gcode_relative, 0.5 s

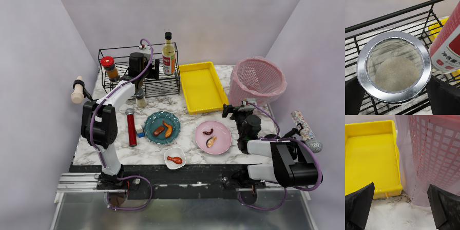R 358 -285 128, 100 3 -3, 3 -100 -1, 88. L 552 159 198, 90 -24 -36, -26 -97 0, 87. Camera -113 44 852, 49 -1 -87, -1 -100 0

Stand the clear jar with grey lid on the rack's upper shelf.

T2 G91 G1 X-71.0 Y21.0 Z3.8 A-0.2 B-0.5 C1.7 S68.9
